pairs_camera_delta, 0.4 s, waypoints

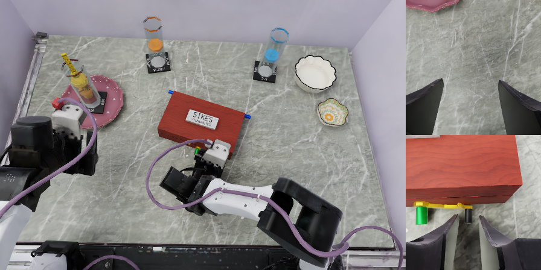R 30 76 874, 31 -60 74, 93 35 -10, 25. L -302 48 723, 9 -27 96, 98 20 -3, 69. Camera 851, 5 -40 -92

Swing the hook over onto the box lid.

R: position x=-1 y=+0 z=+4 rotation rx=+0.0 ry=+0.1 rz=-0.5 grip=-1 | L: position x=+0 y=+0 z=+0 rotation rx=-0.2 ry=+0.0 rz=-0.4 grip=+1
